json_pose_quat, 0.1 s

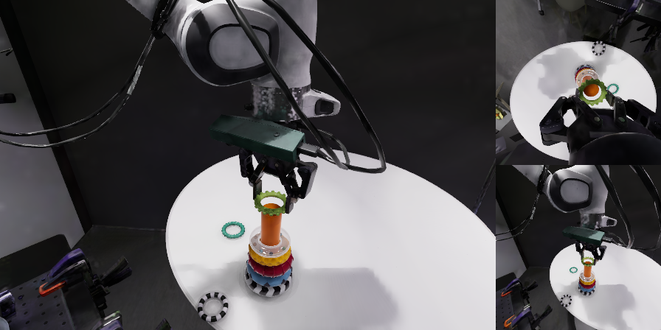R 498 -227 209, 0 0 -100, -20 98 1, 65. Camera 193 -486 503, 60 64 -48, 73 -68 0
{"arm": {"position": [0.498, -0.227, 0.209], "rotation": [0.002, 0.103, -0.995, -0.003], "gripper": 0.065}}

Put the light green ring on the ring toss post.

{"arm": {"position": [0.496, -0.226, 0.208], "rotation": [0.003, 0.103, -0.995, -0.004], "gripper": 0.025}}
